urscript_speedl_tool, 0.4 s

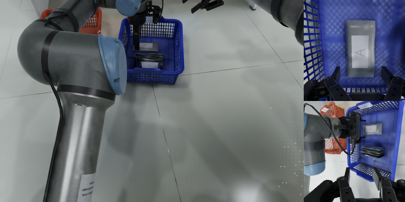R 136 424 725, -71 71 3, 71 71 -3, 44. L -52 671 825, 0 100 0, -4 0 -100, 78. Camera 703, 1 80 60, 100 -2 0

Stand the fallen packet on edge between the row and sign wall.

speedl(in_tool([0.000, 0.000, 0.000, 0.00, 0.00, 0.00]), a=5) # right
rq_move(127) # right
speedl(in_tool([-0.002, 0.001, 0.020, 0.00, 0.00, -0.02]), a=5) # left
rq_move(145) # left
